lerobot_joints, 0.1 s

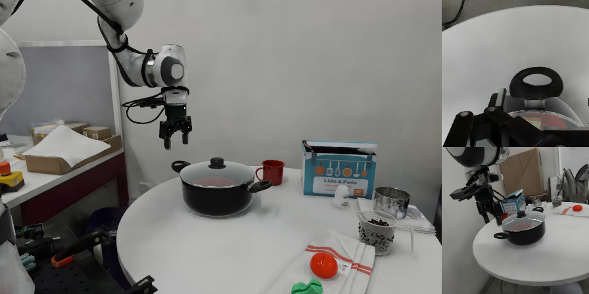R joints 34 39 -6 -95 6 134 104, 602 335 168, 0 3 -100, 98 21 1, 88. Camera 13 -484 440, 68 69 -26, 71 -70 0
{"j1.pos": 33.8, "j2.pos": 39.4, "j3.pos": -5.7, "j4.pos": -95.1, "j5.pos": 5.5, "j6.pos": 133.7, "j7.pos": 104.0, "grip.pos": 100}

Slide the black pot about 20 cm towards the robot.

{"j1.pos": 35.8, "j2.pos": 44.7, "j3.pos": -6.1, "j4.pos": -91.6, "j5.pos": 5.1, "j6.pos": 134.7, "j7.pos": 107.4, "grip.pos": 100}
